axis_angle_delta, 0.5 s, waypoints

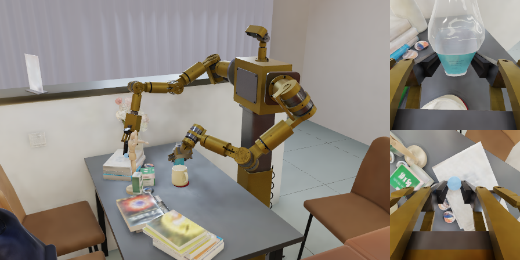R 666 -164 126, 25 18 -95, 57 -82 0, 29. L 399 -74 87, -11 -80 -59, -99 13 0, 59. Camera 936 1679 934, -32 -88 -34, -94 34 0

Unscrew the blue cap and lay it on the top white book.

right position: -0.2 -0.1 -1.6; rotation: -0.47 0.75 -0.47 0.2; gripper: 4.5
left position: 0.3 0.2 -0.2; rotation: -0.02 -0.98 0.18 0.4; gripper: 1.9
